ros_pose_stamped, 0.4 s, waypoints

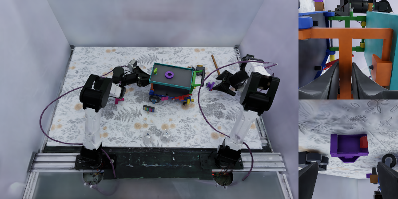R 423 -352 53, 14 34 -93, -89 45 3, 74. L 417 23 118, 31 -95 0, 0 0 100, 14. Camera -194 36 937, 50 1 -86, 0 -100 -1
right_pose: {position: {x: 0.4230, y: -0.3520, z: 0.0531}, orientation: {x: -0.514, y: 0.837, z: 0.112, w: 0.152}}
right_gripper: {position: 0.0742}
left_pose: {position: {x: 0.4172, y: 0.0225, z: 0.1182}, orientation: {x: 0.698, y: 0.112, z: 0.112, w: 0.698}}
left_gripper: {position: 0.0136}

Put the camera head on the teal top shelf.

right_pose: {position: {x: 0.4213, y: -0.3495, z: 0.0264}, orientation: {x: -0.514, y: 0.837, z: 0.102, w: 0.156}}
right_gripper: {position: 0.0747}
left_pose: {position: {x: 0.4171, y: 0.0225, z: 0.1182}, orientation: {x: 0.698, y: 0.112, z: 0.111, w: 0.699}}
left_gripper: {position: 0.0000}
